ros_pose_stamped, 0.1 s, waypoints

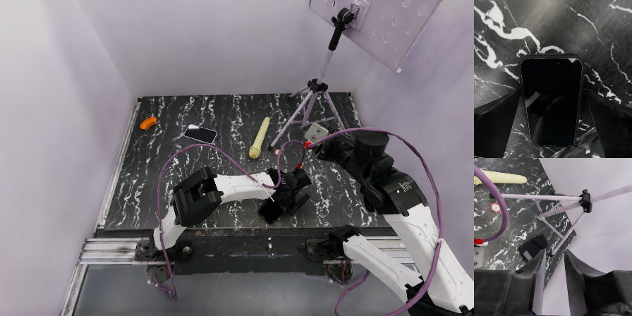R 265 -228 318, 88 32 -35, 47 -48 74, 25. L 178 -132 19, 28 -32 -91, -73 -68 1, 90. Camera -122 23 851, 51 2 -86, 0 -100 -2
right_pose: {position: {x: 0.2653, y: -0.2283, z: 0.3175}, orientation: {x: 0.663, y: 0.486, z: 0.546, w: 0.161}}
right_gripper: {position: 0.0247}
left_pose: {position: {x: 0.1783, y: -0.1319, z: 0.0185}, orientation: {x: 0.895, y: -0.389, z: 0.196, w: 0.093}}
left_gripper: {position: 0.0902}

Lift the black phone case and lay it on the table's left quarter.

right_pose: {position: {x: 0.2652, y: -0.2282, z: 0.3168}, orientation: {x: 0.666, y: 0.485, z: 0.543, w: 0.163}}
right_gripper: {position: 0.0243}
left_pose: {position: {x: 0.1812, y: -0.1311, z: 0.0192}, orientation: {x: 0.896, y: -0.389, z: 0.196, w: 0.091}}
